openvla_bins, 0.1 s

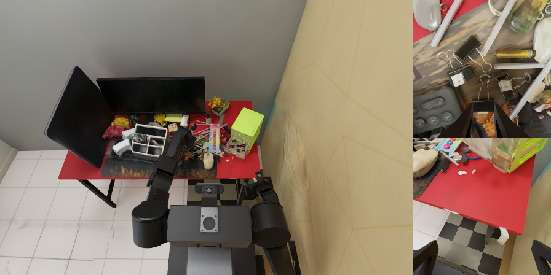R 254 235 1276, -23 -29 93, 95 -29 15, 99. L -107 46 1482, 11 42 90, 87 39 -29, 22. Camera 1323, -3 -54 -84

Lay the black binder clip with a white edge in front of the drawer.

128 128 128 128 128 128 251 127 130 132 128 128 128 62
